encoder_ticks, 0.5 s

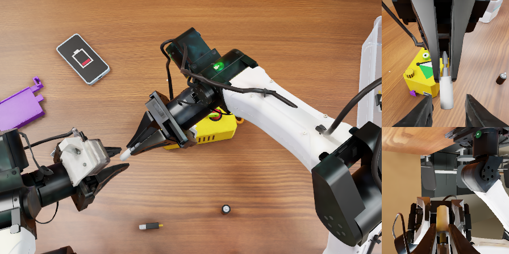R joints 38 111 84 -49 -69 104, 215 117 201, -50 80 -34, -85 -53 -1, 10. L joints 14 46 32 -48 61 58, 197 147 192, 44 -79 -42, -87 -49 2, 26. Camera 19 35 906, 31 -2 -95, -1 -100 1
2479,3308,3005,1496,1265,3235,10,2207,2576,2416,1501,2746,2707,26

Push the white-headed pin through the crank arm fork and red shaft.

2479,3308,3005,1495,1267,3235,0,2178,2552,2403,1543,2716,2629,25
